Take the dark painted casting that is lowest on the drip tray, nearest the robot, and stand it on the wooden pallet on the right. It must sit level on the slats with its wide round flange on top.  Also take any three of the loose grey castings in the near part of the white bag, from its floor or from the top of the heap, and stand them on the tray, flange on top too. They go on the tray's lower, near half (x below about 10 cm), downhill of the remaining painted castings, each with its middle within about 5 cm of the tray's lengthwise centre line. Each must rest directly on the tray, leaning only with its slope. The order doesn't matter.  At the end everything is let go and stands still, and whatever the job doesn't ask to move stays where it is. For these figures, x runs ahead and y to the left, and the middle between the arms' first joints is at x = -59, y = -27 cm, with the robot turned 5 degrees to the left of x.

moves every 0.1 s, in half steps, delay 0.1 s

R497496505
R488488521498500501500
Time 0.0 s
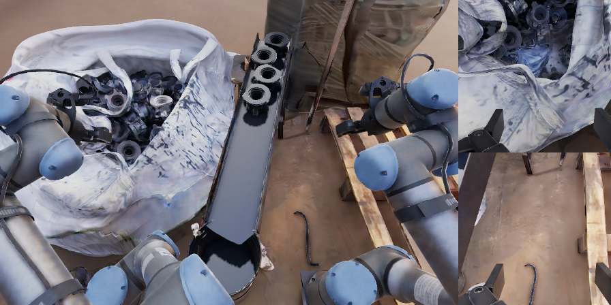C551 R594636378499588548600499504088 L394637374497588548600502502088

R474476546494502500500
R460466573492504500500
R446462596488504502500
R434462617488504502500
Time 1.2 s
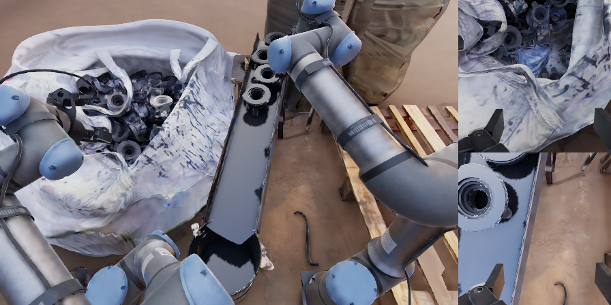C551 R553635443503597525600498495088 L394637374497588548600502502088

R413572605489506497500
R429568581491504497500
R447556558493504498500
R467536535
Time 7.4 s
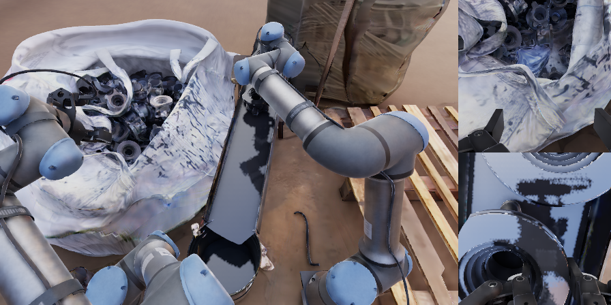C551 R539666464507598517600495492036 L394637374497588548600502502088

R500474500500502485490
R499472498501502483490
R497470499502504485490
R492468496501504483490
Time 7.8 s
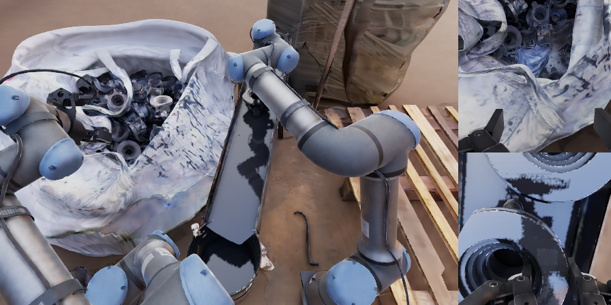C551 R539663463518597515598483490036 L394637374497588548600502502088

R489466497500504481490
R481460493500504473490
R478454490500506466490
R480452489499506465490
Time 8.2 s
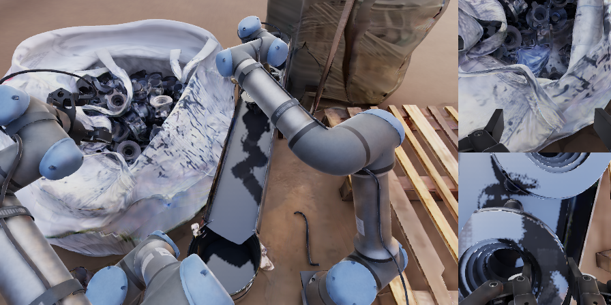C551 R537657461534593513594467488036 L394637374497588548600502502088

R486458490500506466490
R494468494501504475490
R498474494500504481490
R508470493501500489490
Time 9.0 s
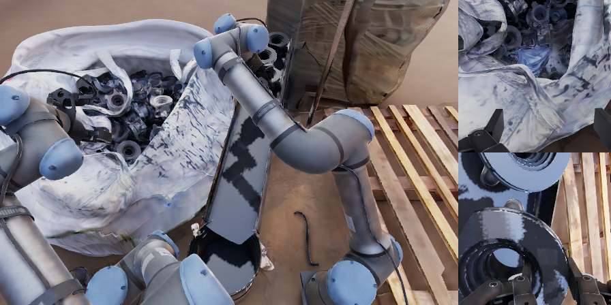C551 R541646456555582513583446490036 L394637374497588548600502502088

R592418467505486488490
R587422469502486487490
R575432472503488489490
R553450481502492493490
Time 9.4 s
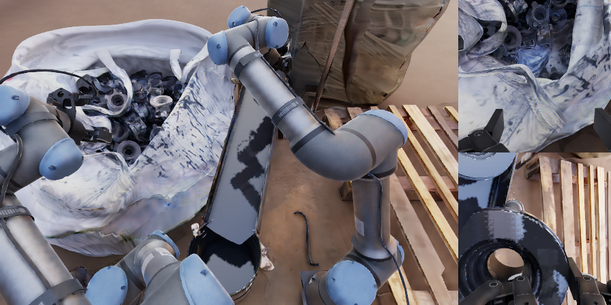C551 R555633451560578518580440496036 L394637374497588548600502502088

R541462485503494495490
R520476496
R510484499
R503490501
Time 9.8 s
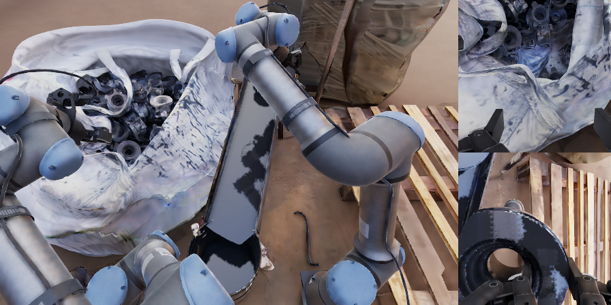C551 R560630449561576520578438498036 L394637374497588548600502502088

R503490501
R503490501
R503490501
R502490499
R500492500
R500496500
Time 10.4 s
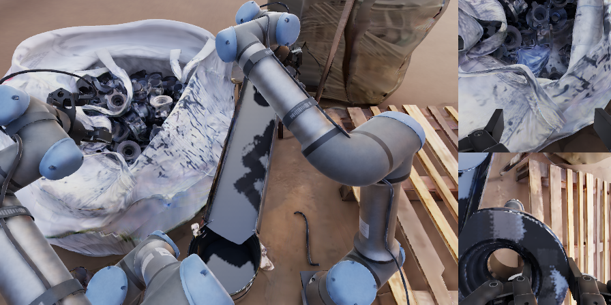C551 R561629449561576520578438497036 L394637374497588548600502502088

hold
hold
hold
R505506503
R519516509498500501490
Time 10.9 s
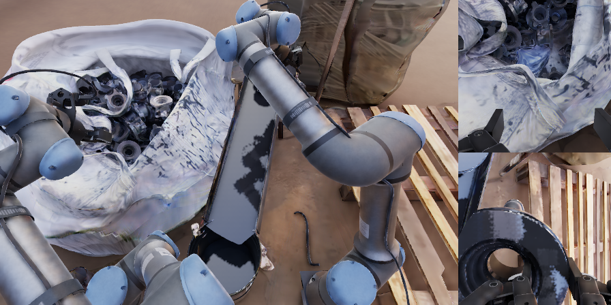C551 R561629449561576521578438497036 L394637374497588548600502502088

R543534516494502502490
R568552525491502505490
R591572528489502505490
R612592530489500505490
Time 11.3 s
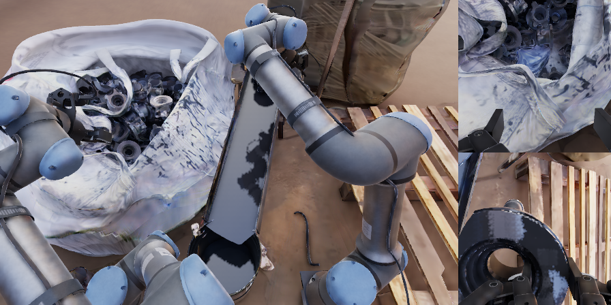C551 R569635452560578518579439499036 L394637374497588548600502502088

R636602525489500505490
R657612518488500510490
R674620507488500510490
R688628492488500510490
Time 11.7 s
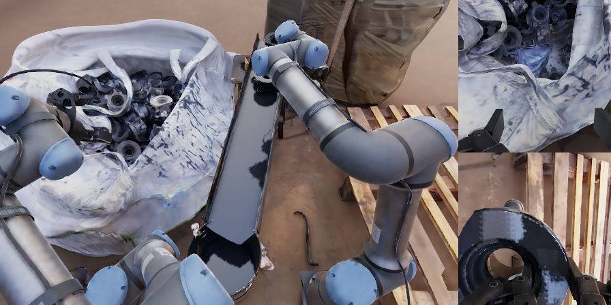C551 R594654457557582512582443503036 L394637374497588548600502502088

R699632474490498509490
R705634453491498511490
R707634431493496511490
R702630410494496508490
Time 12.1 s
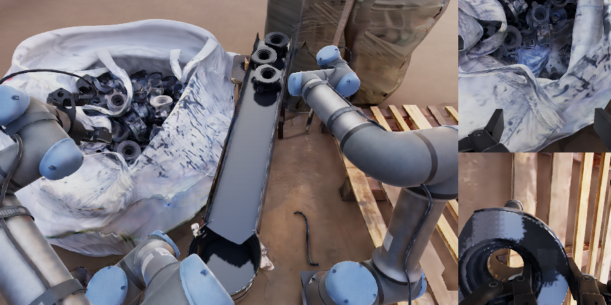C551 R636681450551586507586449508036 L394637374497588548600502502088

R694624391496494508490
R683618374496494508490
R665608363498494507490
R646598356497494505490
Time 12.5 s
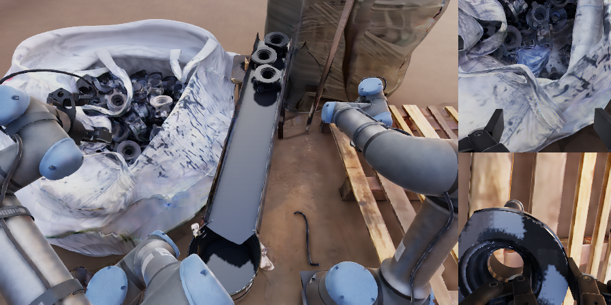C551 R670703428547588506587453512036 L394637374497588548600502502088

R624586354499494503490
R605574358
R584562367500496500490
R566550381500496500490
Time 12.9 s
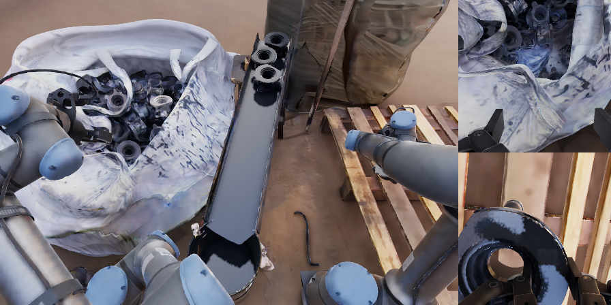C551 R689716404546589507587454515036 L394637374497588548600502502088

R547538404500494500490
R532526427
R516516457
R505508482
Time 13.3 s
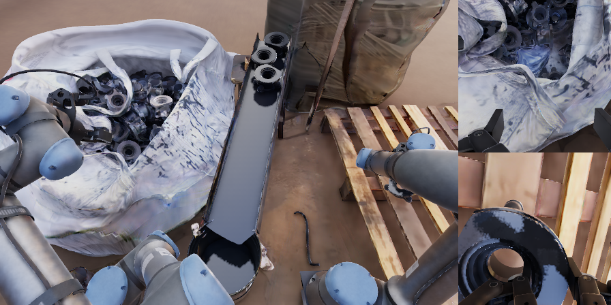C551 R698723386546589508587454517036 L394637374497588548600502502088

hold
hold
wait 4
R504506501500500506490
R507514502500500513490
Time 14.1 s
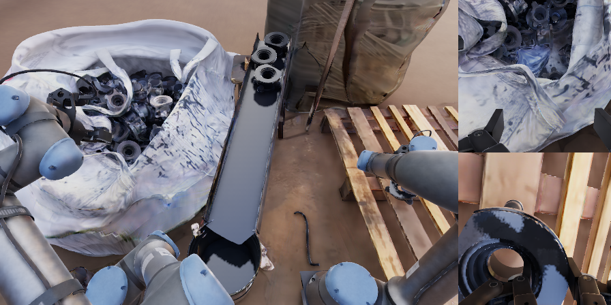C551 R698724386545589508587454517036 L394637374497588548600502502088

R511520503497500516490
R507524502497500516490
R509522501497500516490
R505516503498500513490
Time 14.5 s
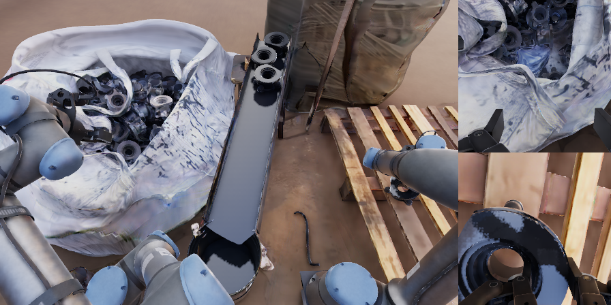C551 R699727386537593507591462517036 L394637374497588548600502502088

R507516502498500513490
R507518502498500513490
R511522501497500518490
R507516502498500513490
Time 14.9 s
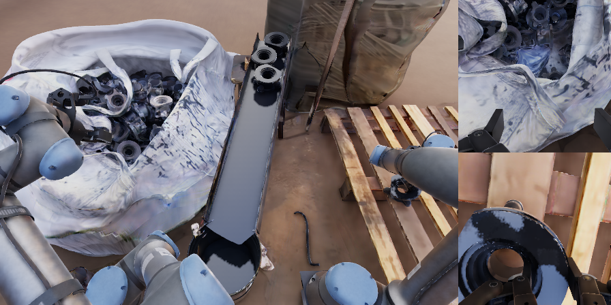C551 R701730387528596506594472518036 L394637374497588548600502502088

R507516502498500513490
R507516502496500514490
R509516503497500516490
R507514502496500514490
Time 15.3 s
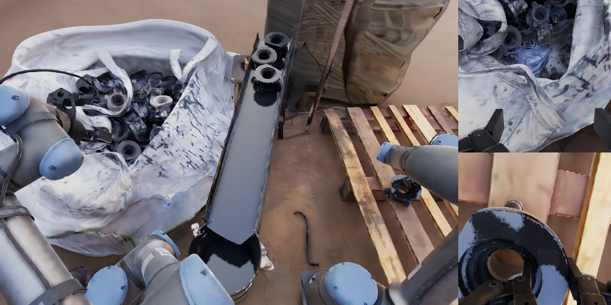C551 R702732387519598504596480518036 L394637374497588548600502502088

R505514503498500513490
R507512502497500511490
R504508501498500507490
R503508501498500507490
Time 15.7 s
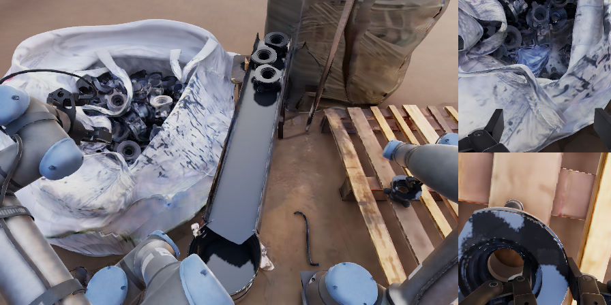C551 R704734387513599503597487518036 L394637374497588548600502502088

R503510501498500507490
R500500500500500500490
R500500500
R491490497
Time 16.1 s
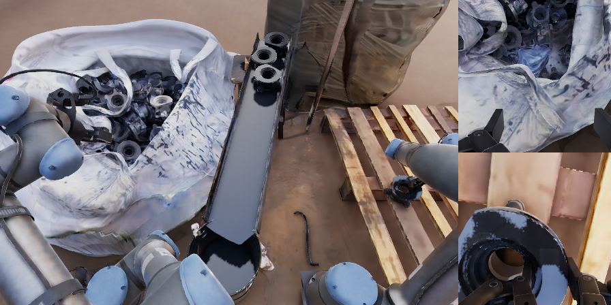C551 R704734387513599503597486518036 L394637374497588548600502502088

R487486500
R480478498
R480478498
R480478498
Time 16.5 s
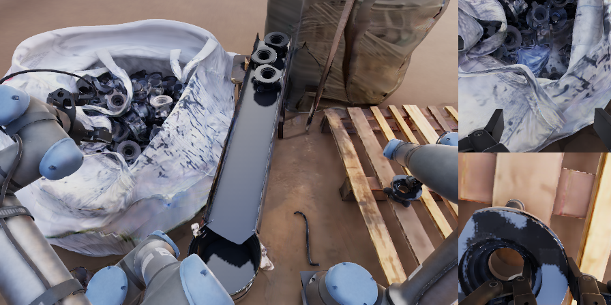C551 R702731387513599503597486518036 L394637374497588548600502502088

R480480498
R480478498
R480478498
R480478498
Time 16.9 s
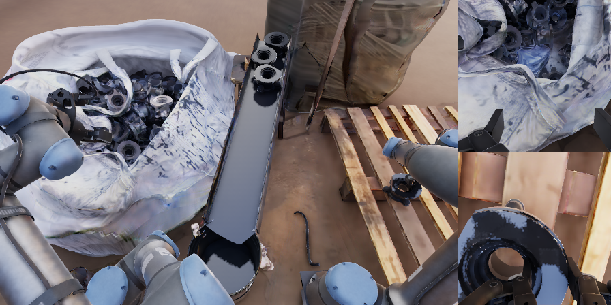C551 R699727386513599503597486518036 L394637374497588548600502502088

R480480498
R480478496
R480478498
R487486498
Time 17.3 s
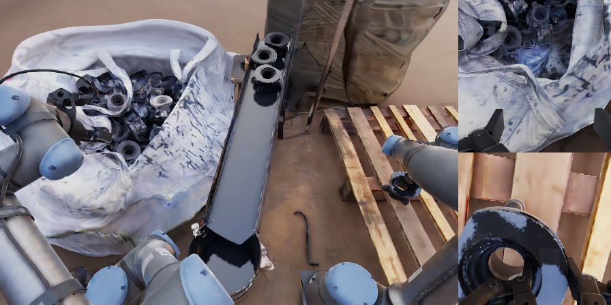C551 R696724386513599503597486518036 L394637374497588548600502502088

R494496500
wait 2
R500502500
R500504500
R503506501
R503506501
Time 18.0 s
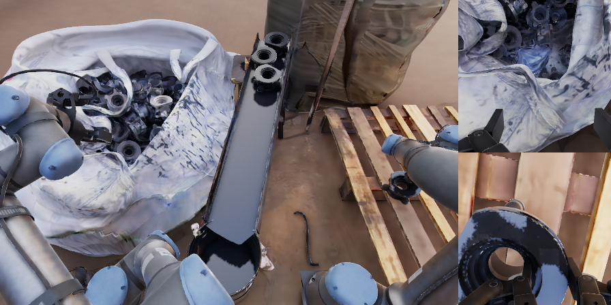C551 R695723385513599503597486518036 L394637374497588548600502502088

R504506501
R505504503
R505506503
R505504503
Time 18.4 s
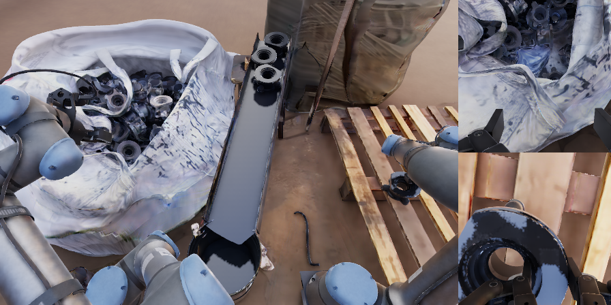C551 R695724386513599503597487518036 L394637374497588548600502502088

R504506501
R505506503
R505506503
R505504503
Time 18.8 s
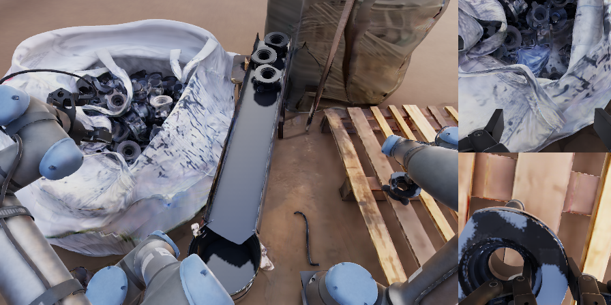C551 R696724386513599503597486518036 L394637374497588548600502502088

R505504503
R505504503
R505506503
R505506503
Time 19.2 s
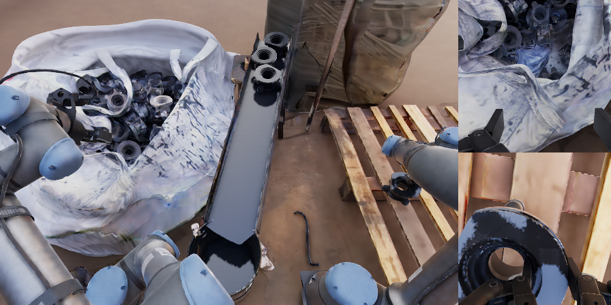C551 R697725386513599503597486518036 L394637374497588548600502502088

R503506503
R505504503
R505504503
R505506503
